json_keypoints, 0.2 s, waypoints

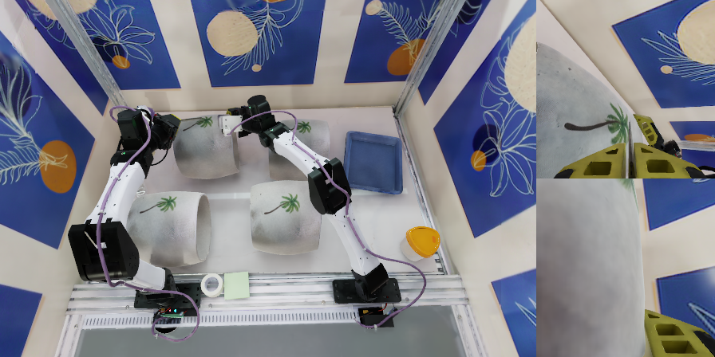R 569 119 195, 59 73 -34, 55 -6 83, 12. L 469 263 288, 85 -34 -39, 22 -45 87, 3. Camera -153 -22 988, 50 1 -86, -2 -100 -2
{"right": {"points": [497.5, 31.7, 235.4, 560.0, 120.5, 181.9, 577.4, 118.5, 208.3]}, "left": {"points": [366.2, 304.7, 334.8, 471.2, 258.2, 298.2, 466.2, 268.6, 277.9]}}

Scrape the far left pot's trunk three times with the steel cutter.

{"right": {"points": [498.2, 32.2, 237.1, 560.3, 121.0, 183.5, 576.4, 119.7, 207.9]}, "left": {"points": [366.5, 304.9, 343.4, 473.4, 259.8, 311.3, 470.0, 268.7, 293.7]}}
